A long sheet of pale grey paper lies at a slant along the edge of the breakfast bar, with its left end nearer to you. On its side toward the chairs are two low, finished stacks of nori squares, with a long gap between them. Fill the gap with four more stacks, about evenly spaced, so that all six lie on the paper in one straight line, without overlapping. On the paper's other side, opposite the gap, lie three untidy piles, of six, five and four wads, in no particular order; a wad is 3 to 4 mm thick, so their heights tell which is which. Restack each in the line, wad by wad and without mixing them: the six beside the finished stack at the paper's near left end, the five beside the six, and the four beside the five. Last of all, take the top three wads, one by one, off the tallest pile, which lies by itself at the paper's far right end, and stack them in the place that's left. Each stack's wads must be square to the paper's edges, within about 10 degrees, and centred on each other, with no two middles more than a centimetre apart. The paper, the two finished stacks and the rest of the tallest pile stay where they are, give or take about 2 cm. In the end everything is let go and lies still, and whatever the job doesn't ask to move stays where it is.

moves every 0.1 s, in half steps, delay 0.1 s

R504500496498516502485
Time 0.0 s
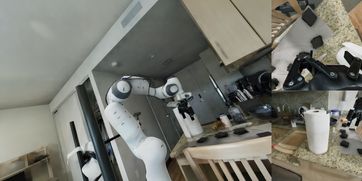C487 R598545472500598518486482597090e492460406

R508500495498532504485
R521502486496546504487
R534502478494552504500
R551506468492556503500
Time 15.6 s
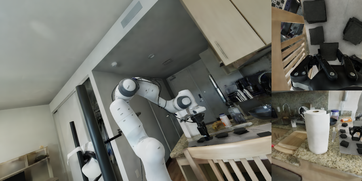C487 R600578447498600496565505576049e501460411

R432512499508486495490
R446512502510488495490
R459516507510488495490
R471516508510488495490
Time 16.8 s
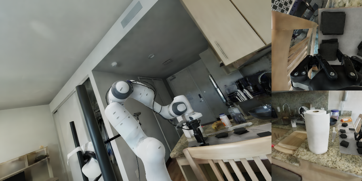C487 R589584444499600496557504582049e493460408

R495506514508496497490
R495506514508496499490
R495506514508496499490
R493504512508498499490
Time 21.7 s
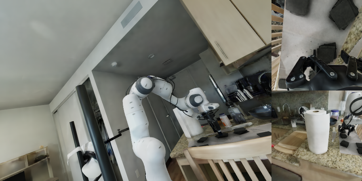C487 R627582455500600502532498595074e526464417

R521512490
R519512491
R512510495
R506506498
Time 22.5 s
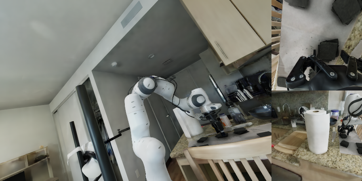C487 R630584454500600499531501595074e529465418

R494496500
R494496498
R494496498
R494496498
R494496498
R494496498
R494498498500500500462
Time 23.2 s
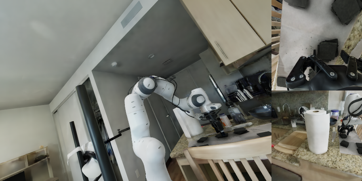C487 R631583454500600500530500595074e529465418

R494498498500500500462
R494500500500500500465
R494500500500500500476
R496502500500500500486
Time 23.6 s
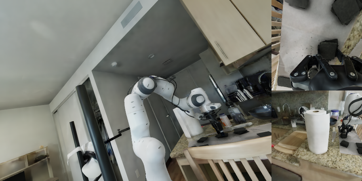C487 R630583454500600500530500595048e529465418

R498502500500500500492
R500494500500500500492
R500484500500500500492
R484472497500506500490
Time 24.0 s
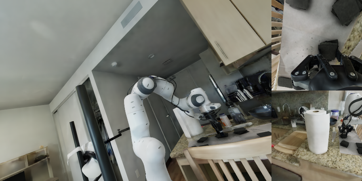C487 R630583454500600500530500595045e528464418

R468460496500510500490
R443464490502514500490
R419470488502518498490
R419478490502516498490
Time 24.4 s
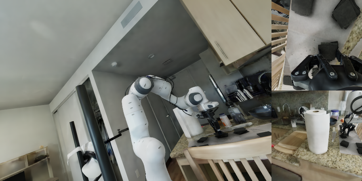C487 R626579453500600499533501594045e523463416

R411486489502516498490
R407490489502516498490
R403494489502518498490
R398498490504518498490
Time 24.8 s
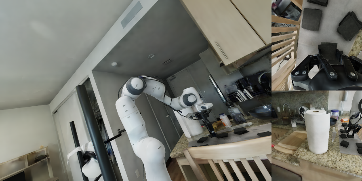C487 R613577450499600498538502593045e512460413

R400500492504518496490
R410500495506518496490
R424502500506518496490
R440506503506516494490
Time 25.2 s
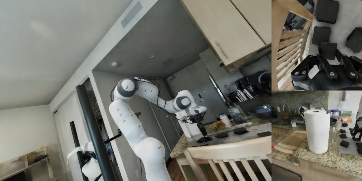C487 R600578447498600497543504590045e501460410

R453508509506516494490
R465508511506514494490
R477510514506514496490
R489512517506514496490
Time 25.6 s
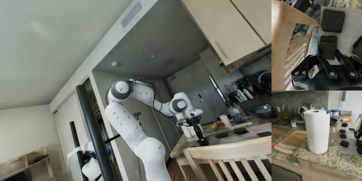C487 R591580444498600497548504588045e492460407

R496514520508514497490
R500516520508514497490
R502512520506512496490
R504512520506508496490
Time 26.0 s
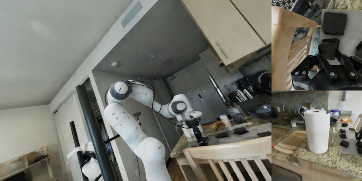C487 R589582444498600497552503586045e491460407

R508512521506506496490
R510510521506506496490
R510506521506506496490
R510504523506506496490
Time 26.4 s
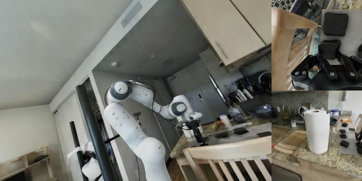C487 R588583444499600497552503585045e491460407

R510502523506506496490
R510502523506506498490
R510502521506506498490
R509502519504504498490
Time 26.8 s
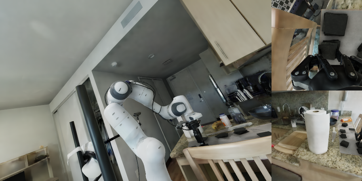C487 R589583444500600498553502585045e491460407

R507502515
R505502510
R504502506
R504500502
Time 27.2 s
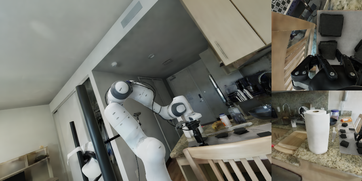C487 R589584446501600499554500584045e492460407

R504498500
R504498498
hold
hold
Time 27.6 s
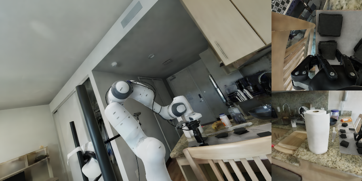C487 R590584447501600500555500584045e492460408

hold
hold
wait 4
R498498500500500500530
R498498500500500500530
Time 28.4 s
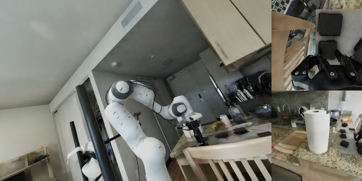C487 R590584447501600500555500584045e493460408

R498490500500500500529
R498480500500500500519
R518468503500500502509
R536458505500502500500
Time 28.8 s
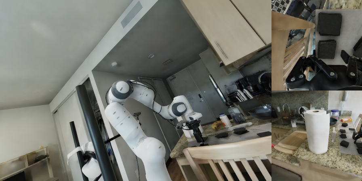C487 R590583447500600500555500584075e493460408

R562462509
R581474510
R584490508498502504500
R594502505498502504500
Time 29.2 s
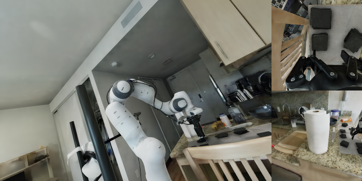C487 R598577449502600502556498583075e496460408

R600508504496502504500
R608510504496502504500
R586510502496500504500
R586510502496500504500
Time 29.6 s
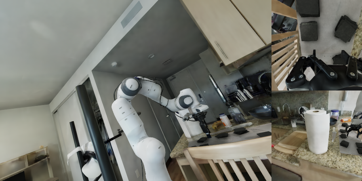C487 R610577451501600502558497582075e508460412

R584510502
R584508502
R562508501
R554512500496500502500
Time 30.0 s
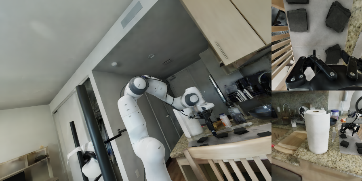C487 R621578453501600502559498581075e518462415

R548514498
R544514497
R540512497
R531508494
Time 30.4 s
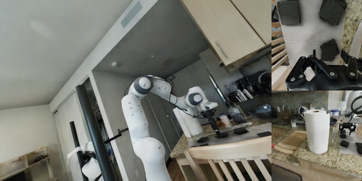C487 R627579454501600502559498581075e524463416

R523510494496500502500
R517514493
R515516493496502502500
R513516493
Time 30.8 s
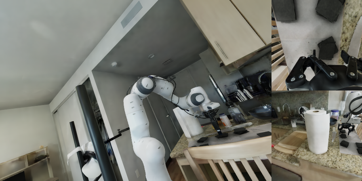C487 R630581454500600502559499581075e528464417

R511516493
R511516493
R509512493
R509508493
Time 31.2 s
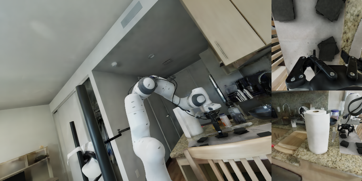C487 R631583454499600501559500581075e530465418

R511504493
R510502495
R510502495
R508502497
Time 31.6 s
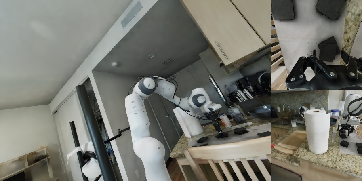C487 R631584454499600500559500581075e530465418

R506502498
R504502502
hold
hold
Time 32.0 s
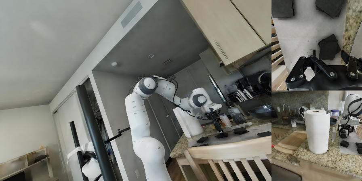C487 R632584453500600500560500580075e530465418

hold
hold
hold
hold
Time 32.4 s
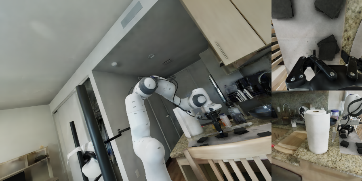C487 R632584453500600500560500580075e531465418

R500500498500500500460
R498500500500500500460
R498500500500500500463
R498500500500500500473
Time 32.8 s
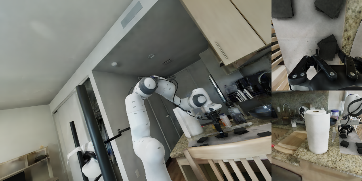C487 R632584453500600500560500580062e531465418

R498500500500500500484
R498500500500500500492
R498490500500500500492
R498482500500500500492
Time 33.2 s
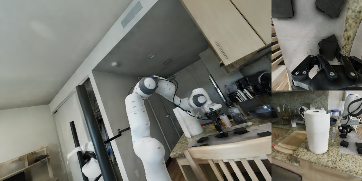C487 R632584453500600500560500580043e530465418

R482468497500498500490
R464454495500496500490
R433452489500494500490
R403456483500492502490
R395466480500492502490
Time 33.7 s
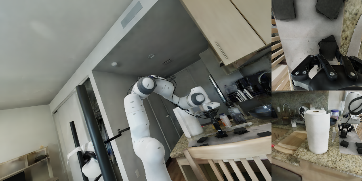C487 R630580454501600500559500581043e527464417

R383476477500492502490
R379482477500490502490
R373488478502490502490
R397490484502492502490
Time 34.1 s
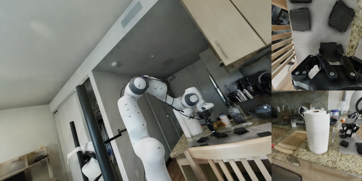C487 R618578451500600499557501582043e516461414

R397490486504492500490
R397492488504492500490
R392494490506492500490
R398498492506492500490
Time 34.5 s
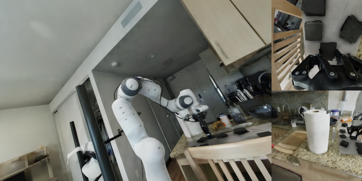C487 R606578448500600497555503583043e505460411

R408500493508492501490
R422500496508492499490
R434502499508492499490
R450506502508492499490
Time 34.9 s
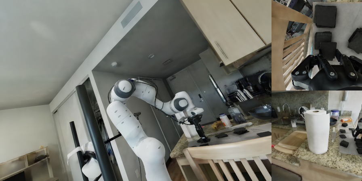C487 R595578446500600497553503585043e496460409

R460510505506492498490
R467514508506492500490
R473516508506492500490
R477510508508494501490
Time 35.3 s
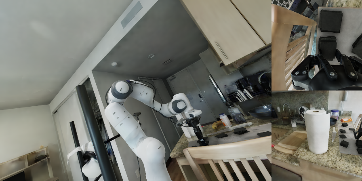C487 R592580446500600497552503586043e492460408

R481510509508494501490
R483512511508496501490
R485510511508496501490
R485506511508496501490
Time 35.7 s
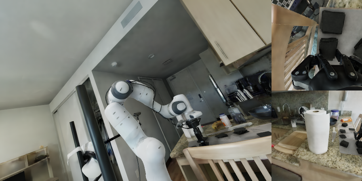C487 R591582445500600497551502586043e492460408

R487504511506496500490
R487502511506496500490
R487502511506496500490
R487502511506496500490
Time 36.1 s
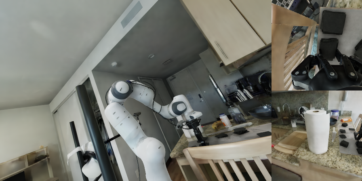C487 R590583445501600497550502586043e492460408

R489500509506498500490
R492498505
R496496500
R498496498
